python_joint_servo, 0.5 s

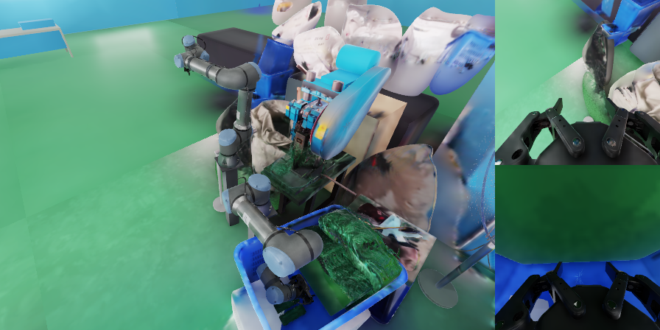R joints -176 -167 -118 18 142 -84, 110 -642 -221, 79 3 -61, 1 -100 -4, 87. L joints 25 -83 -93 -72 71 41, -20 796 478, 15 46 -88, 94 -35 -3, 87. Camera -424 -998 1151, 32 68 -66, 91 -42 0
right.servo_j([-3.068, -2.922, -2.063, 0.321, 2.485, -1.474])
right.gripper.move(0.087)
left.servo_j([0.433, -1.444, -1.622, -1.262, 1.240, 0.716])
left.gripper.move(0.087)

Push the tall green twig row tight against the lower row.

right.servo_j([-3.053, -2.929, -2.061, 0.346, 2.484, -1.450])
